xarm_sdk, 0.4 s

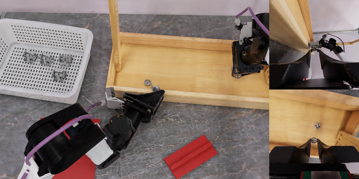R 472 -326 60, 42 4 -91, 10 -99 0, 24. L 369 -63 74, 90 -44 -2, 1 -2 100, 31. Camera -23 -3 841, 47 2 -88, 3 -100 0
right.set_servo_cartesian([472.1, -325.7, 60.3, 179.8, -24.8, 5.9])
right.set_gripper_position(240)
left.set_servo_cartesian([369.0, -62.7, 73.9, 91.0, -1.0, 63.8])
left.set_gripper_position(310)

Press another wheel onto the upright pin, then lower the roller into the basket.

right.set_servo_cartesian([454.9, -286.0, 92.9, 179.9, -23.3, 6.2])
right.set_gripper_position(0)
left.set_gripper_position(2)
